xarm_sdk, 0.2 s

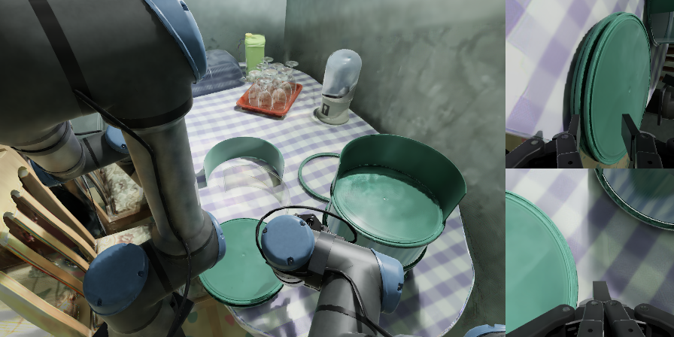R 214 40 67, 34 -3 -94, -8 -100 0, 0. L 244 331 63, -7 -82 -57, -4 -57 82, 40. Camera -114 -7 703, 66 32 -68, 44 -90 0
right.set_servo_cartesian([213.9, 40.5, 66.6, 179.9, -20.2, -4.7])
right.set_gripper_position(0)
left.set_servo_cartesian([243.6, 330.7, 63.5, 125.1, 0.3, -4.8])
left.set_gripper_position(385)

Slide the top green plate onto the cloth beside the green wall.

right.set_servo_cartesian([213.8, 43.6, 56.1, 179.9, -20.2, -4.7])
left.set_servo_cartesian([242.0, 324.2, 56.1, 125.1, 0.2, -4.7])
left.set_gripper_position(382)
